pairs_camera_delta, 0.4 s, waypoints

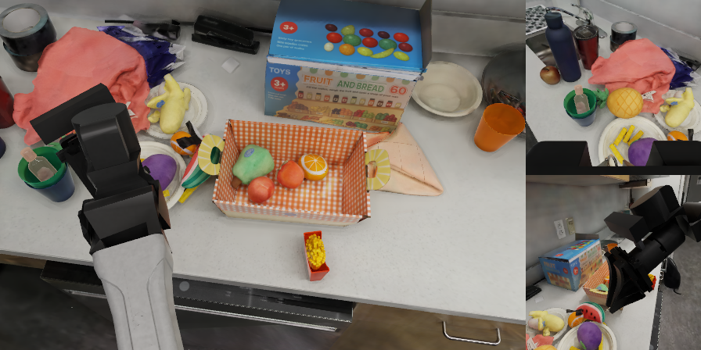R -233 -7 660, -54 -33 77, 78 -55 31, 15. Camera 769, 0 -51 -86

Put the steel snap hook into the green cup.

position x=-35 y=+0 z=-8 rotation rx=+1.9 ry=-4.3 rz=-2.6 grip=-15
